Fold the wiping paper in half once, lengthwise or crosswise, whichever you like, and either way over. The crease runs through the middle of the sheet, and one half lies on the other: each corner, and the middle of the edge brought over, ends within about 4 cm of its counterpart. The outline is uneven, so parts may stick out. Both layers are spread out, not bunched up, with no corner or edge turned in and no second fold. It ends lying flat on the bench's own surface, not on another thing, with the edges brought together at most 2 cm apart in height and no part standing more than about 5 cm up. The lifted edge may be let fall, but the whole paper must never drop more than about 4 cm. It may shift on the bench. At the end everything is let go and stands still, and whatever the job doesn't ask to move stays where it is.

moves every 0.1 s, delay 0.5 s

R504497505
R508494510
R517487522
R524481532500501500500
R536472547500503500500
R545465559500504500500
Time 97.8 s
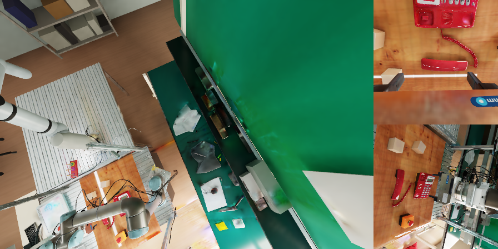C578 R299798117498600497544498410108

R555459571500507500500
R562454579500510500500
R566452583500513500500
R568452584500515500500
R571452584500518500500
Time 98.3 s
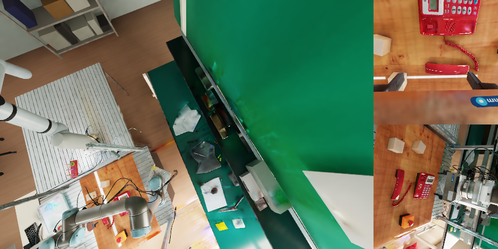C578 R304793124498600497543498410108

R574452585500521500500
R576453583500523500500
R576454582500525500500
R575456578500526501500
R575458575500526501500
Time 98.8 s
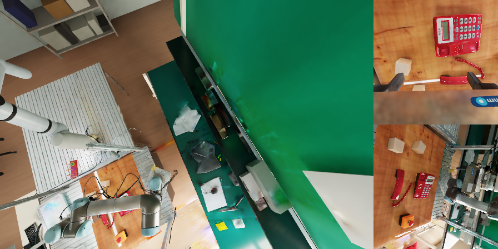C578 R322780148498600497533498406108

R573461570500527501500
R572464566500527500500
R572467563500527500500
R572469561500527500500
R571473557500527500500
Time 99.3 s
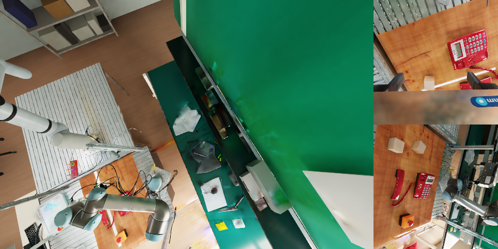C578 R344766174497600498509498400108

R570475555500527500500
R567479551500526500500
R566482548500525500500
R567486546500526501500
R569488546500526501500
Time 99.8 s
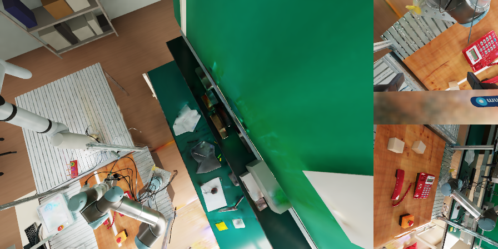C578 R366755195497600499481498402108

R571492545501527500500
R573495545501527500500
R573499543501527500500
R573502542500526500500
R574506542501526500500
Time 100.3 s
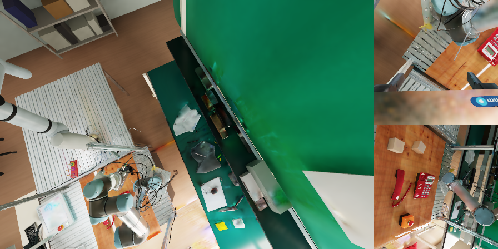C578 R387749211496600499455498411108

R575509543501526500500
R578514545501527500500
R580518547501528501500
R582524550501530501495
R583529553501531501495
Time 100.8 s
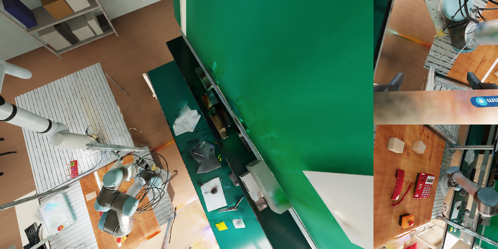C578 R408748224496600501432498427108

R583536557502532500491
R582541562502532500494
R578549569503533500490
R574555575503533500493
R566560580503532500490
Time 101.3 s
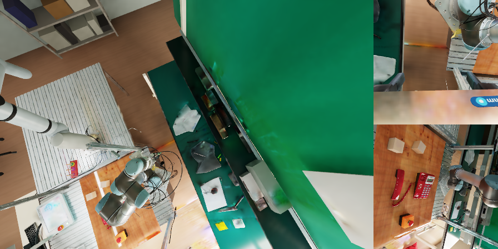C578 R431752238496600503414498449105

R558563583503531500493
R548568589503529500490
R540571593504528499493
R531573596503526499491
R523574597503524499494
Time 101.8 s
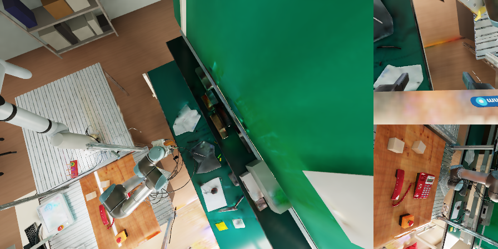C578 R456765257497600506402499480091

R515574598503521499493
R508574599503518499495
R501574599503516499500
R496573599502513499500
R490574597502510499500
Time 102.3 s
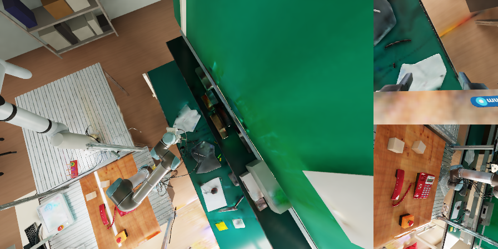C578 R471785284500600509401499511077

R487573596502508499500
R484575589502505499500
R483576582501503499500
R484574569
R485572557
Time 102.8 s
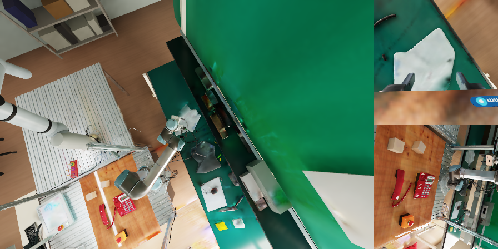C578 R473808313503599512404500529071

R488565544
R490558534
R493545524
R495535517
R497523511
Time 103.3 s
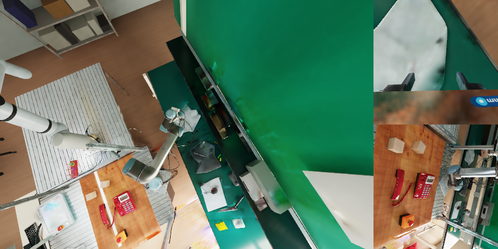C578 R470830339505599512406500534071

R498515506
R499508503
R499504501
R499502501
R500502500
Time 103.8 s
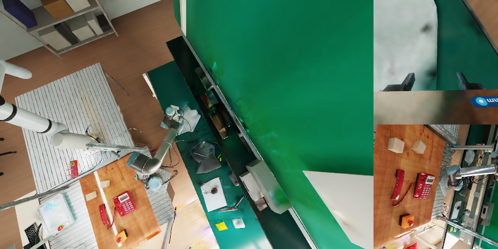C578 R467846348505599513406500534071

R500501500
hold
hold
hold
hold
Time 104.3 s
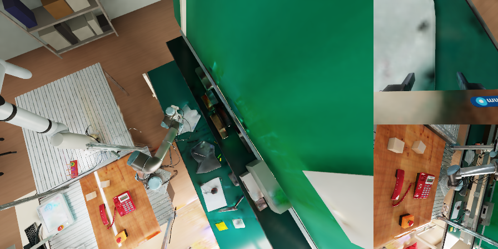C578 R467849349505599513406500534071

R500501500
R500502500
R500503500
R500503500
R500504500
R500504500
R500504500
R500504500
R500504500
R500504500
R500504500
R500505500
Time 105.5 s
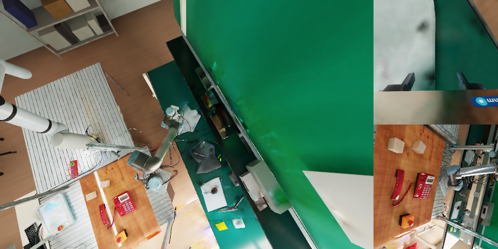C578 R467850349505599513406500534071

R500505500
R500505500
R500504500
R500504500
R500504500
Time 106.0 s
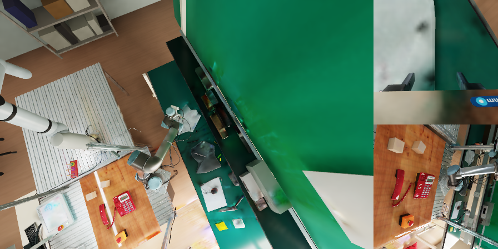C578 R467851349505599513406500534071

R500504500
R500504500
R500504500
R500504500
R500505500
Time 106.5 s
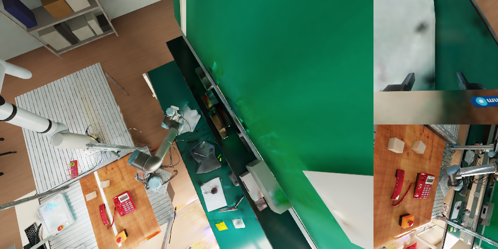C578 R467852349505599513406500534071

R500505500
R500504500
R500503500
R500503500
R500504500
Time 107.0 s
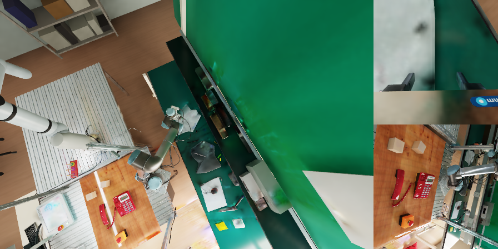C578 R467854349505599513406500534071

R500500500
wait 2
R499498499
R499497499
R499496499
R499495499
R499494499
R499495499
R500495500500500500460
R500496501500500500460
R500496501500500500460
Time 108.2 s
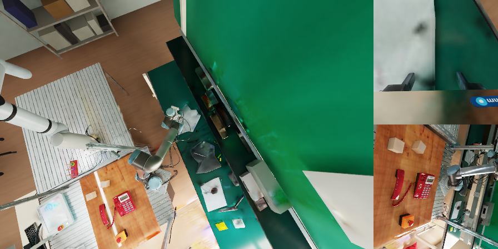C578 R467855349505599513406500534071

R500496501501500500460
R500497501501500500471
R500498500501500500488
R500498500500500500492
R500500500500500500492
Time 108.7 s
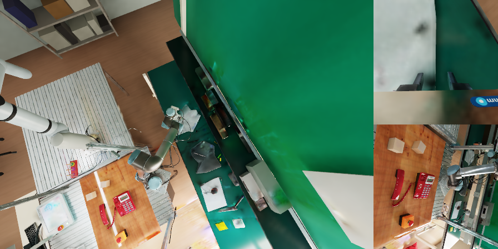C578 R466854349505599512406501534034

R500501500500500500492
hold
R500496500
R500490500501500499492
R500478500502500499492
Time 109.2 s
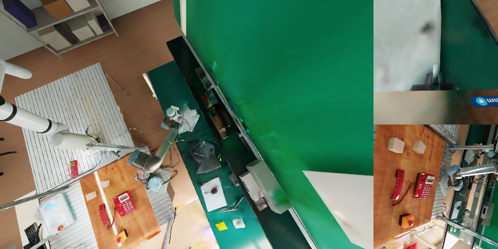C578 R466853349505599513406500534009

R500467500504501499492
R501453500505502498492
R501443500506503498492
R505434498507505497492
R509428497507507497492
R523432490506508497492
R535438484505509498492
R549457477503508499492
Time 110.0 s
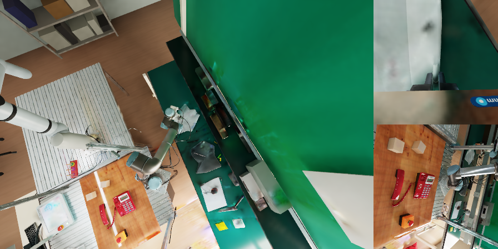C578 R466846349506599516406500535009

R559474472502508499492
R564494469500507500492
R566508468499507500492
R565521467498506501492
R565528468498506501492
